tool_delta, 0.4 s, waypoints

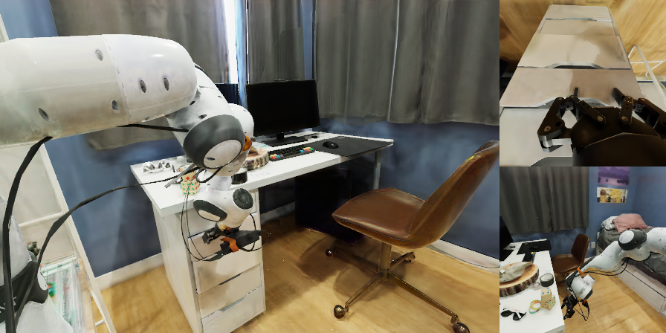R -170 547 866, -38 73 56, -83 0 -56, 76. Camera 357, -2 28 96, 100 7 0

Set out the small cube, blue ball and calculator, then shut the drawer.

R498498519502502502499
